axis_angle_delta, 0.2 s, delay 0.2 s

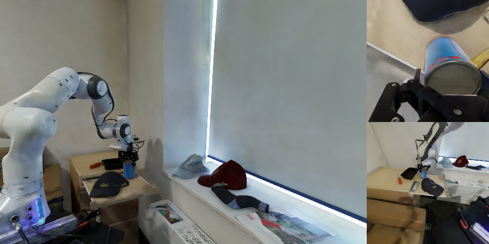R 714 147 48, 14 0 -99, -2 100 0, 85. Camera -405 -812 516, 89 44 -11, 45 -89 2

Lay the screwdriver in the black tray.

position: -0.5 0.0 7.3; rotation: -0.18 -0.92 0.35 0.2; gripper: 8.2
